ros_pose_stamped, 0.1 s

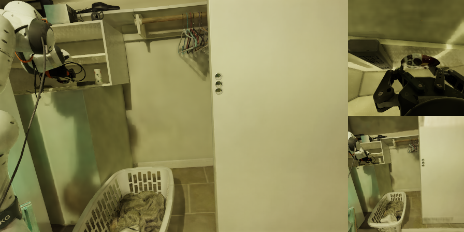R 739 -419 864, 65 -40 -65, 57 82 7, 77. Camera -591 -78 833, 70 -68 -22, -71 -70 -9
pose: {position: {x: 0.7388, y: -0.4194, z: 0.8636}, orientation: {x: 0.287, y: 0.861, z: -0.095, w: 0.410}}
gripper: {position: 0.0775}

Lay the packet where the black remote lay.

pose: {position: {x: 0.7492, y: -0.4200, z: 0.8546}, orientation: {x: 0.290, y: 0.858, z: -0.104, w: 0.411}}
gripper: {position: 0.0379}
